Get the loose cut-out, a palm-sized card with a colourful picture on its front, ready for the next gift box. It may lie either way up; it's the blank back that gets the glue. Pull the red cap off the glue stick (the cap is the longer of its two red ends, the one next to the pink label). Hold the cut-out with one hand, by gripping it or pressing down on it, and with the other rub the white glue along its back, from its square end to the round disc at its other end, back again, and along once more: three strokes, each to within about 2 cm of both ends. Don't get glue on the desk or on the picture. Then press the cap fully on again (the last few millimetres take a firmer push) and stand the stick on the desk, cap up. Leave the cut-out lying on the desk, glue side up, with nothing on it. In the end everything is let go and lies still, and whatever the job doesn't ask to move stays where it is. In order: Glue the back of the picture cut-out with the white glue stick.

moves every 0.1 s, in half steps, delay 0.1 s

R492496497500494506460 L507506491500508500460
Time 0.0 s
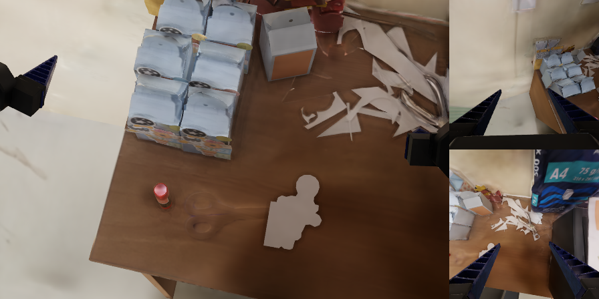C573 R570689315502583556600500497104e608658240 L439688343536558573590499456103e394690252

R484492492500488515460 L514510481501516497460
R491494495501494513460e519476473 L507510486499512498460
R493494494499496509465e520466475 L505510487499508498477
R487494490499492509478 L510510481501512497490
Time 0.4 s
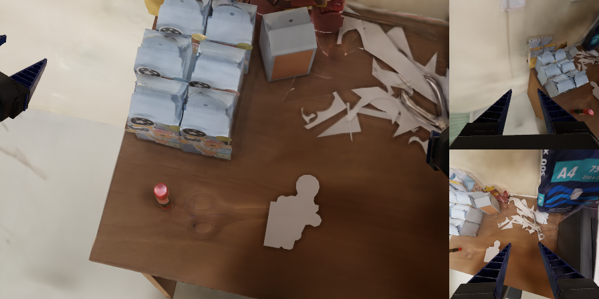C573 R567688314492583556600508502052e610656237 L441689340543557570586499448054e394692250

R484490492500492511491 L512514478501512497500
R484490492499492513500 L513514479501512497500
R484490492501492513500e510490481 L516512476501514497500
R491494495501496508500e508486484 L508508484499508498500
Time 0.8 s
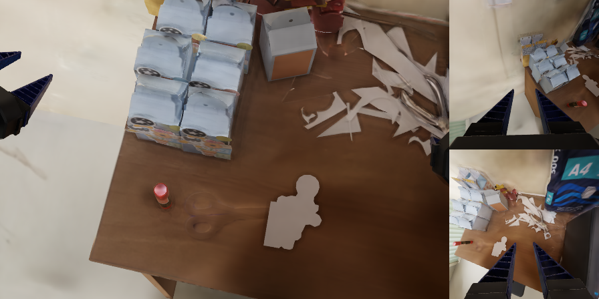C573 R563686312482582555598516509037e612655234 L444692336551556566580498440048e394694246

R491496493500494506500 L509508485500506500500
R484494492499492509500 L514510481502510499500
R484490492499494509500 L514514477501510497500
R484490492499494509500 L512514478501510497500
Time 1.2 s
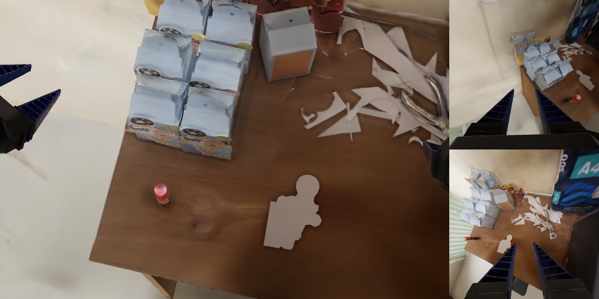C573 R560684311474581553597522514037e613654231 L447694332555555562576498435048e395695243

R484490492500494511500 L514512477501510497500
R484490492500494511500 L515512479501510497500
R486492493499494509500 L512510482502508499500
R484492493499494509500 L511510480501508497500
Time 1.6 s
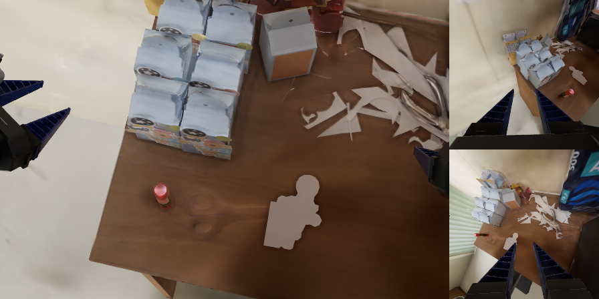C573 R557683309467579552595528518037e613655230 L450696328560554559571497430048e396697240

R484492492499494509500 L514512477501510497500
R484490492502494510500 L512512478501508497500
R482490492502494510500 L515512479501508497500
R481490490499494509500 L515512479502510499500
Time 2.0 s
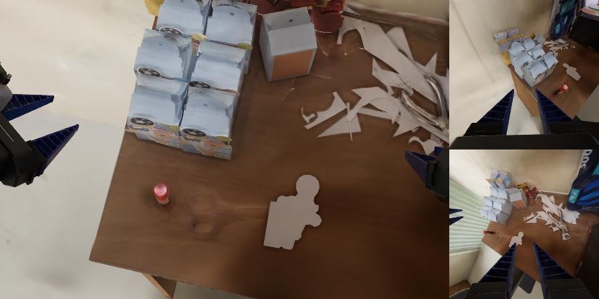C573 R554681307459576550591534522037e613656229 L453699323565552555566497425048e397699236

R481490490499494509500 L516512476502510499500
R484490492500494511500 L516514476501510497500
R489494494500496506500 L511510485499506498500
R490494496500496506500 L509510485499506498500
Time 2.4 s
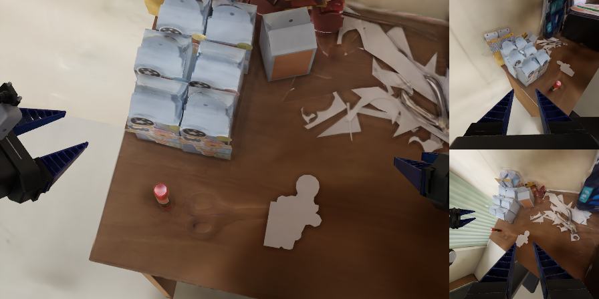C573 R550679305452574548588540526037e613658229 L456701319569551551560498420048e399701233

R484490492501494508500 L513512479501508497500
R482490492500494511500 L514514477501508497500
R481490490500494511500 L516514476501510497500
R484490492499494509500 L516514476501510497500
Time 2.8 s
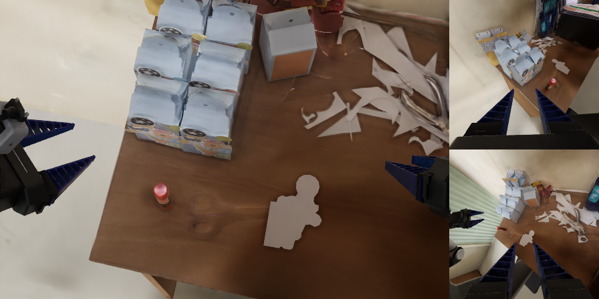C573 R547677303446571546584545530037e613659228 L458703315573550547556498417048e400702230

R484490492499494509500 L516514476501510497500
R484490492502494510500 L515512479501510497500
R484490492502494510500 L515512479500510496500
R481490490500492511500 L514514477502510495500
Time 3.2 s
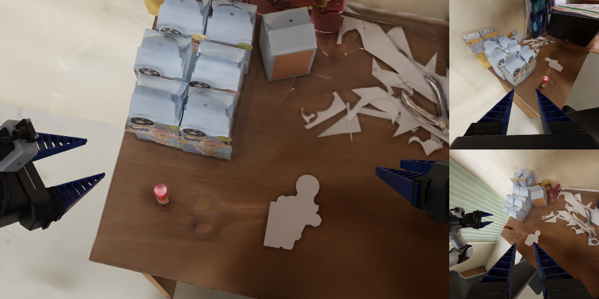C573 R543676301440567543580550534037e613661228 L461705311577547542549498413048e402703227

R481490490500492511500 L514516477503510497500
R486492493500494511500 L513514479501510497500
R486492493500494511500 L512512482500508496500
R487492495499494509500 L510510483500508496500
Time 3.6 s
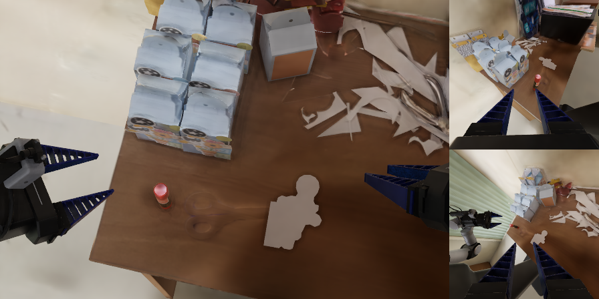C573 R540674299433562540574556538037e612664228 L464708307581545538542499409048e403704224

R489492494499496509500 L510510483499508498500
R494494496 L506508489
R495496498502498504500 L508506493499502498500
R492494497500496506500 L510508494501504497500
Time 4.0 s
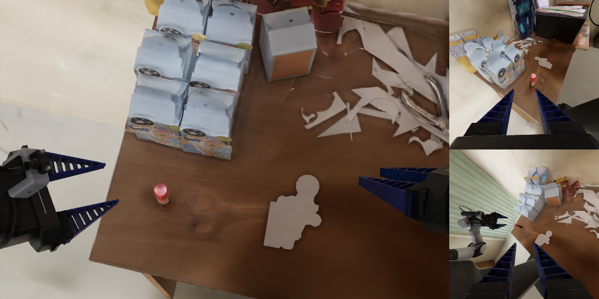C573 R538673298429559538570559540037e611666228 L466709304583543534538499408048e404704223

R492496497500496506500 L512508493
R495496498500496504500 L510508494
R495496498500496504500 L509506494500502500500
R497496497500496504500 L509506494502504499500
